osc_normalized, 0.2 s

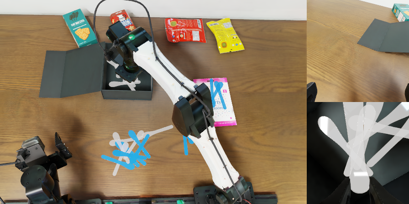R 440 22 80, 8 5 -100, 76 -65 3, 20. L 211 304 135, 89 25 -39, 30 -95 8, 90. Camera 31 45 924, 33 -10 -94, -11 -99 7

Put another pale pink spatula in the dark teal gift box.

[-0.004, -0.001, -0.047, -0.010, 0.015, -0.022, 1.00, 0.000, 0.000, 0.000, 0.000, 0.000, 0.000, -1.00]
